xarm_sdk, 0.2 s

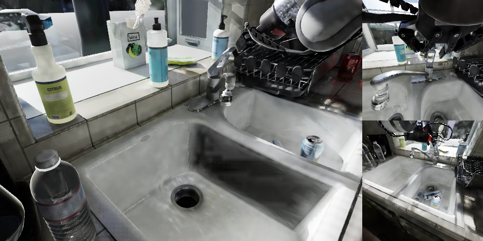R 688 -137 213, 70 -14 -70, -20 -98 -1, 43. Camera 341 499 401, 58 -62 -52, -73 -69 0
arm.set_servo_cartesian([687.8, -137.1, 213.4, -179.5, -45.3, -12.0])
arm.set_gripper_position(416)

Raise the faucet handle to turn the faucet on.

arm.set_servo_cartesian([657.4, -132.1, 241.1, -179.8, -44.7, -11.6])
arm.set_gripper_position(805)
